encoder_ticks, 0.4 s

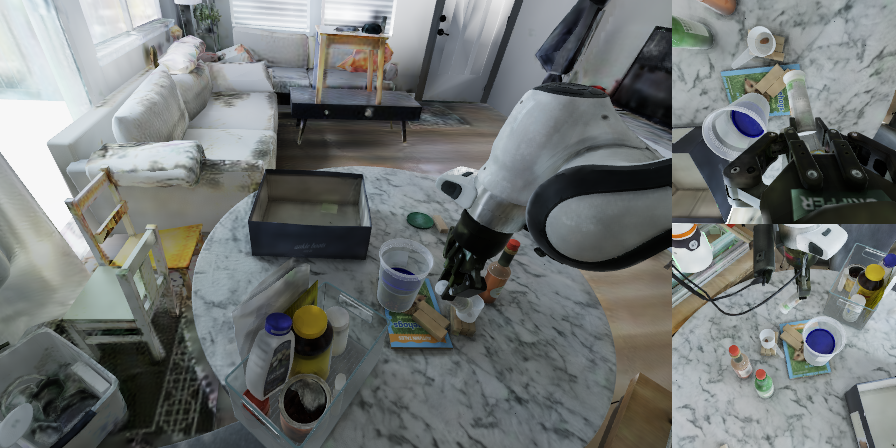R joints 1 -7 5 -144 2 144 -42, 479 54 186, 9 2 -100, -71 70 -5, 30. Camera 339 478 607, 57 -55 -61, -65 -75 8
2061,1967,2105,410,2074,3686,1575,30

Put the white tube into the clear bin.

2072,1960,2220,432,2035,3849,1997,0
